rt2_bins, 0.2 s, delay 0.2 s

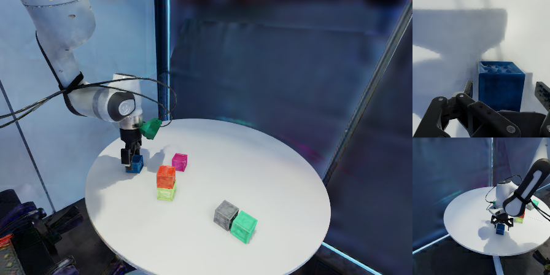R 526 150 34, -3 -1 -100, -80 -60 3, 88. Camera 189 -421 509, 73 50 -47, 60 -79 9

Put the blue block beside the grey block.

0 128 128 128 129 128 129 117
